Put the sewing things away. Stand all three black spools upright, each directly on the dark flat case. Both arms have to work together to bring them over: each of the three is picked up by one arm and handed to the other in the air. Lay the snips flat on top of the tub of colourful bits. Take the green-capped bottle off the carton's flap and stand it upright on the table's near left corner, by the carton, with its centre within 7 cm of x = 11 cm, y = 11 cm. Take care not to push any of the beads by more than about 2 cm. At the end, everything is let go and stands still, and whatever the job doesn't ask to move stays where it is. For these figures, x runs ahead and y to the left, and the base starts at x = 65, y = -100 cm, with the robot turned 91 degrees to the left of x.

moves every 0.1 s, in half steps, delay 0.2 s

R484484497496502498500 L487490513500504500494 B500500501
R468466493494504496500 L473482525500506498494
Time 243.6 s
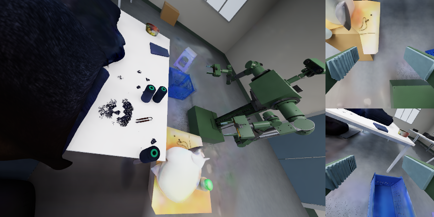C549 R708611512407537504493471595086e839626533 L681610314443582504507500600086e753624300 E500534

R446444490490506494500 L456466542500510498500
R429428487488508493500 L442456555500512498500
R417414484486508495500 L433450563500514498500e418442510
R415410482484508495500 L429446567500516498500e420436506
R415410482482508495500 L427444567500518498500
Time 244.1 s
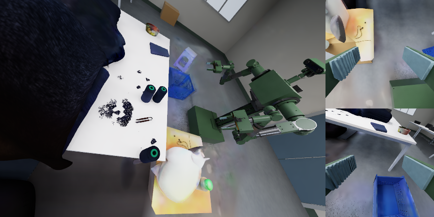C549 R694599510411544506497481598086e805631526 L669602327445583509517500599081e741616304 E500534

R415410482482508493500 L429444565500516498500
R419414484484506493500 L435448563500514498500
R425418485486506495500 L439452559502514498500e442432511
R443438488488506497500 L452462544502512498500e456444498
R460452492492504498500 L465470532500508498500
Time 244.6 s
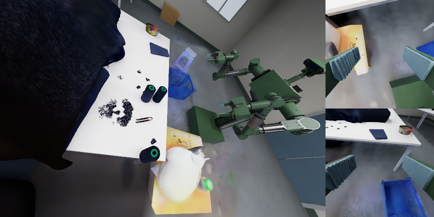C549 R672579506415552504503496600086e759622515 L652589343449584517532500595081e724601308 E500534

R480476497 L483486515
R494490500 L494494502
hold
hold
hold
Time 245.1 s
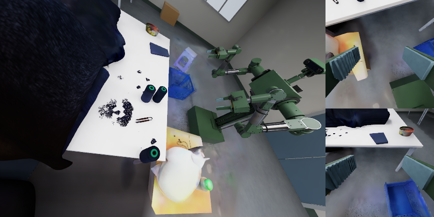C549 R667573505415553504504500600086e746614512 L647585347450585518535501594081e718594309 E500534

hold
B505501500
B510501500
B515501500
B518502500
B519502500
B519502500
B519502500
B519502500
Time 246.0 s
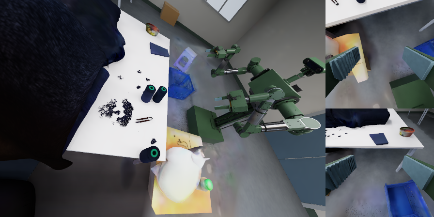C549 R662573504415553504504500600086e742614512 L642585346450585518535501594081e714594309 E500534

B519503500
B519503500
B519503500
B519502500
B520502500
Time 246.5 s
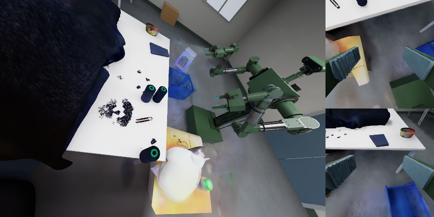C549 R656573504415553504504500600086e736614512 L636585346450585518535501594081e708594308 E500534

B520502500
B520502500
B519502500
B519502500
B519502500
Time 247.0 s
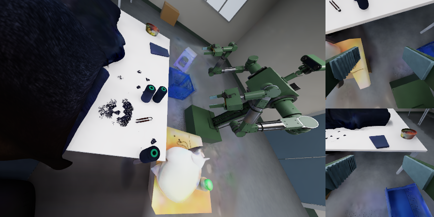C549 R650573504415553504504500600086e730614512 L630585346450585518535501594081e702594308 E500534

B519503500
B519503500
B519503500
B519502500
B519502500
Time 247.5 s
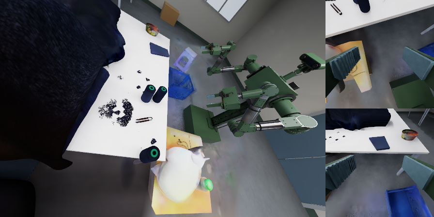C549 R643573504415553504504500600086e724614511 L624585346450585518535501594081e696594308 E500534

B520502500
B520502500
B520502500
B519502500
B519503500
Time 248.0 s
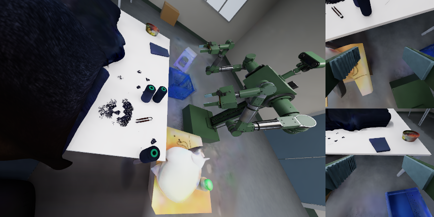C549 R637573503415553504504500600086e717614511 L618585345450585518535501594081e689594308 E500534

B519503500
B519503500
B519502500
B519502500
B519502500
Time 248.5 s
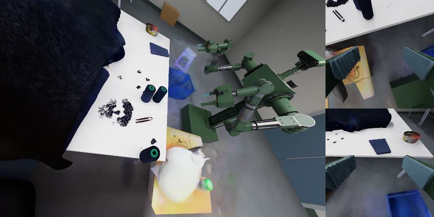C549 R631573503415553504504500600086e711614511 L611585345450585518535501594081e683594307 E500534

B519502500
B519502500
B520502500
B520502500
B520503500
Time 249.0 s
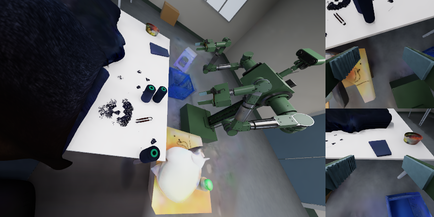C549 R625573503415553504504500600086e705614511 L605585345450585518535501594081e677594307 E500534

B519503500
B519503500
B519502500
B519502500
B519502500
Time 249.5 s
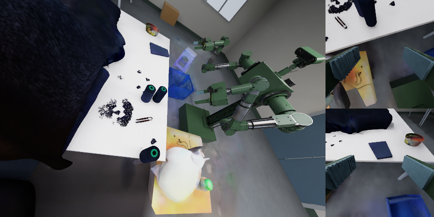C549 R619573503415553504504500600086e699614510 L599585345450585518535501594081e671594307 E500534

B519502500
B519502500
B519502500
B520503500
B520503500
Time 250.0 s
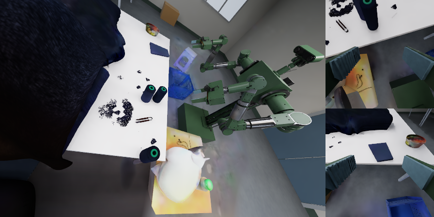C549 R613573502415553504504500600086e693614510 L593585344450585518535501594081e665594307 E500534

B520503500
B519502500
B519502500
B519502500
B519502500
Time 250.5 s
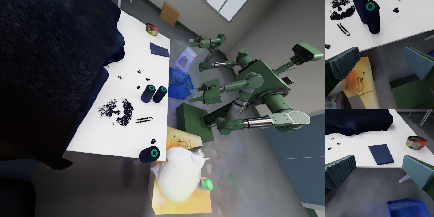C549 R607573502415553504504500600086e687614510 L587585344450585518535501594081e659594306 E500534

B519502500
B519502500
B519503500
B519503500
B519503500
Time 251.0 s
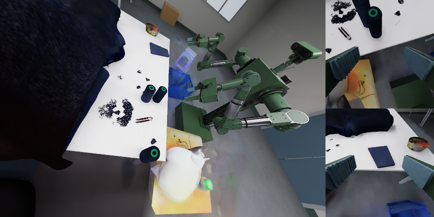C549 R600573502415553504504500600086e681614510 L581585344450585518535501594081e653594306 E500534

B520502500
B520502500
B520502500
B519502500
B519502500
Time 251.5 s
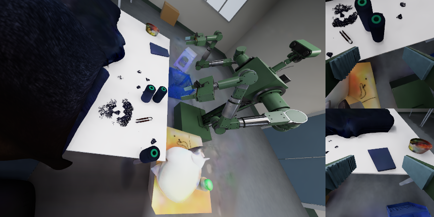C549 R594573502415553504504500600086e674614509 L575585344450585518535501594081e646594306 E500534

B519502500
B519502500
B519503500
B519503500
B514502500
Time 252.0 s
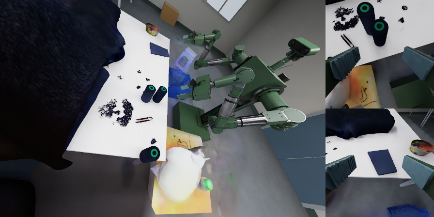C549 R588573501415553504504500600086e669614509 L568585343450585518535501594081e641594306 E500534

B510501500
B505501500
hold
hold
hold
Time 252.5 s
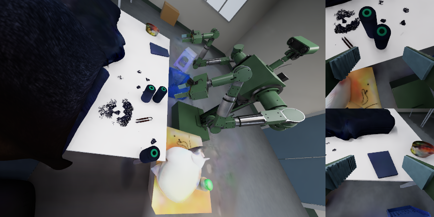C549 R585573501415553504504500600086e665614509 L565585343450585518535501594081e637594306 E500534

L484506511500490500500
L469510519500480500500
L457520526500478500500
L451528526500478502500
L459536520498486500500
L468540511498494500500
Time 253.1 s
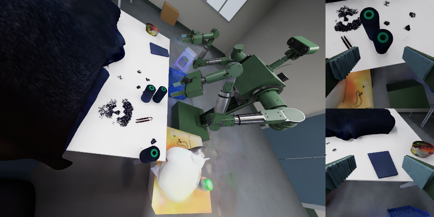C549 R585573501415553504504500600086e665614509 L557589348448585510520500598081e637594310 E500534

L472542505
L474544503
L474542503
L476538503
L488522503
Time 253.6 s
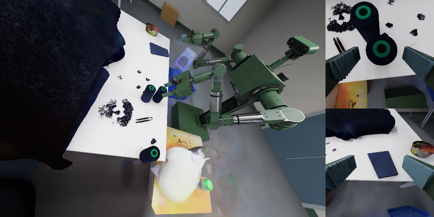C549 R585573501415553504504500600086e665614509 L549600350447584509517500599081e638596312 E500534

L498506500
hold
hold
R495504484500494502500 L500500500500500500460
R489508470500488504500 L500500500500500500460
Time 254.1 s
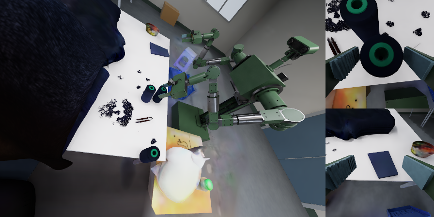C549 R585573501415553504504500600086e666615508 L548603350447585509517501599081e638597312 E500534

R480516453500480506500 L500500500500500500460
R473522439498474506500 L500500500500500500460
R469528427498468508500 L500500500500500500460
R465530419498466508500 L500500500500500500460
R464532417496466508500 L500476504
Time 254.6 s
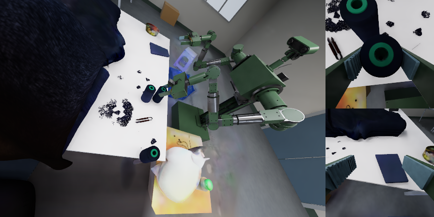C549 R579577488413548486484500599086e671619506 L548603350447585509517501599057e638596312 E500534

R464530415496466510500 L500452508
R466530417496466508500 L496446544500516500490
R466530417494464508500 L496452584502532500490
R466528417494464508500 L497470608502542500490
R466528417494466508500 L495486618500546500490
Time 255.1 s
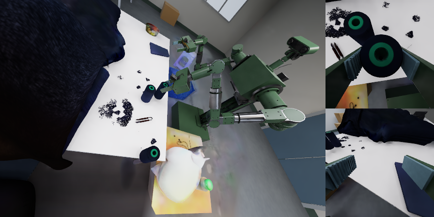C549 R569584466419539457454500589086e676623503 L547594359449585514528501596057e634590316 E500534

R464528417492466508500 L495492622500548500490
R464528417492466506500 L495490624502548500490
R466526417492466506500 L497492624502548500490
R466526417492466506500 L497492622502548500490
R471522425492470504500 L497492616502544500490
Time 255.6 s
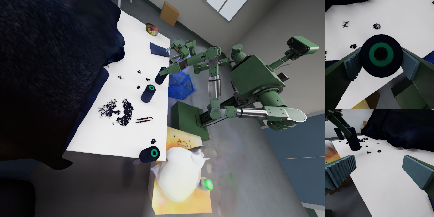C549 R560593444434531431428500569086e673621500 L546592390461585535567500574057e630579326 E500534

R473518435492472504500 L497488612500542500490
R480512451494478504500 L500490588500532500490
R484508463494486502500 L499488564502522502490
R491502480498494500500 L499496532500512500490
R498500494 L500496508
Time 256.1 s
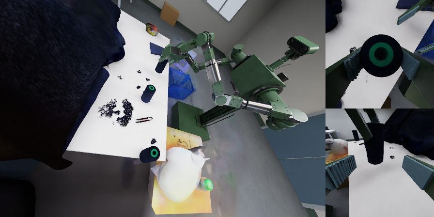C549 R554598429450524417414500552086e666617496 L545592415475585546588501548057e627565338 E500534

hold
hold
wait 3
R489504482
R478510465
R472512451
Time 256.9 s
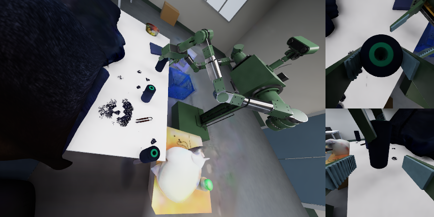C549 R553599427451525417414501551086e664615494 L545591416476585546589500546057e626562340 E500534

R468514445
R470512449
R476510457
R487504477500498502460
R498500492500498502460
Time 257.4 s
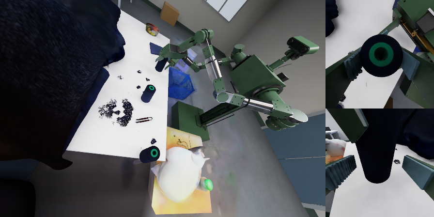C549 R545603415451525417414501551086e660611487 L545591416476585546589500546057e626562340 E500534

R500498498498500500460
R500500500500500500460
R500500500500500500460
R500498500500500500460
hold
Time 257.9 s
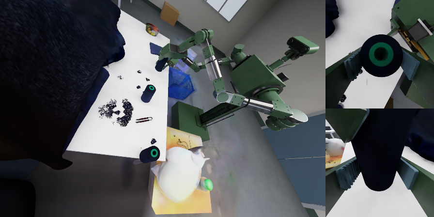C549 R545603414451524416413500550059e659610486 L545591417475585547589501546057e626562340 E500534

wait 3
L500500500500500500520
L500500500500500500520
L500500500500500500515
hold
hold
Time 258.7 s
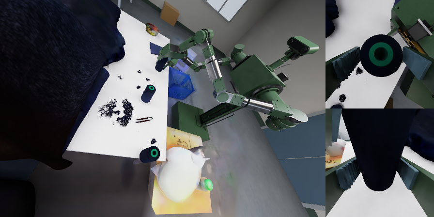C549 R545603414451524416413500550059e659610486 L545591417475585547589501546076e626562339 E500534

hold
L504486492
L507472486
R497502522500504500490 L511456470
R496502544500508500490 L512446455
R493502574500510500490 L505460432500496502500
R492506594500512500490 L500476414500492502500
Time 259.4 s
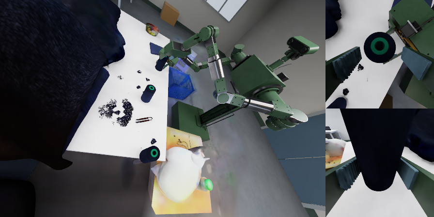C549 R545602417449524417415500552059e660611488 L548582411476585547589500546076e626563335 E500534

R489506611500516500490 L492498406500490500500
R491506614500516500490 L488510404500490500500
R491506616500516500490 L486516403500490500500
R489506617500518498490 L486516405500490500500
R489506617500518498490 L486516405500490500500
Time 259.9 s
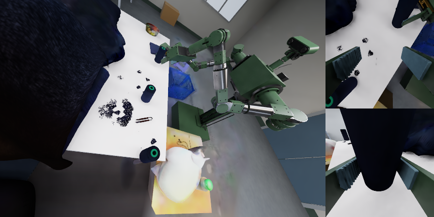C549 R542603442440524424422500562059e664615498 L546580390471585545585501552076e625567323 E500534

R491506616500516500490 L486514405500490500500
R491506616500516500490 L486514405500490500500
R491504616502516500490 L488514404500492500500
R491504608502514500490 L488516404500492500500
R492504598500514500490 L486514405500490500500e510518462
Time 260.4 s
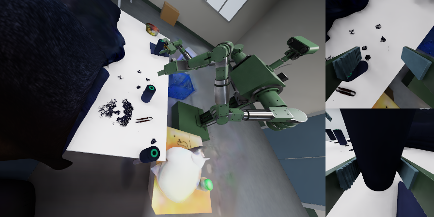C549 R539605475428524435433500574059e668617510 L542584363467584542580501560076e626574308 E500534

R495512570500510500490 L488512414500490500500e509514468
R496518546500506500490 L491512424500492500500
R497524524 L492510442
R500526508 L494506458500496500500
R500516502 L497502480
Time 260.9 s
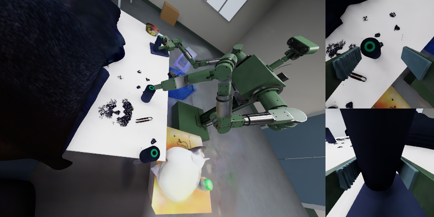C549 R538608491423525441439501579059e670617517 L539587342464584540576501566076e628577299 E500534

L500502494
hold
hold
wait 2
R500500500500502500514 L490510502
R500500500500502500514 L482520507
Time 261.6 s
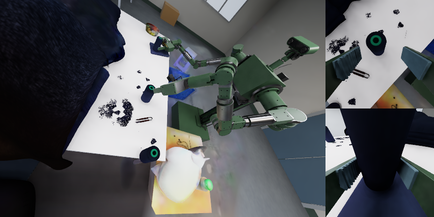C549 R538610492423524440439501579059e671618517 L539588340464585540575501566076e629577297 E500534

R502500500500500500510 L474528509
L470534511498500498500
R517492513 L475534513
R533486527 L481530515
R552480542 L485530515
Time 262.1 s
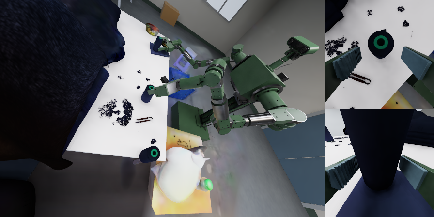C549 R539609492423524441439500579073e673618518 L533595341465585539574500567076e628577299 E500534

R566476551 L487532515
R556482546 L489528512
R543486534 L491526512
R523492517 L494514508
R506498504 L498504502
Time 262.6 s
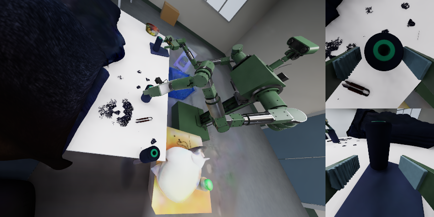C549 R552604503423524441439500580073e680621524 L529602345464585539574501567076e628577301 E500534

hold
hold
hold
R516500491500498500513 L500498500500500500460
R531498485500498500513 L500498500500500500460
R542498464500496500505 L500500500500500500460
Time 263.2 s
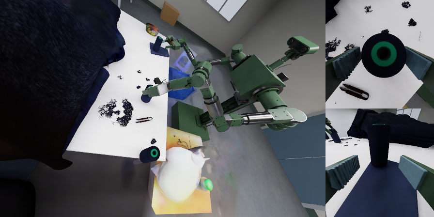C549 R554604504423524441439500579081e683622525 L529603345465585539574500567061e628578302 E500534

R546498444500492500500 L500500500500500500460
R531496423500490500500 L500500500500500500460
R516496409500488500500 L500500500500500500460
R506492402500486500500 L502476506
R500492402500486500500 L502450510
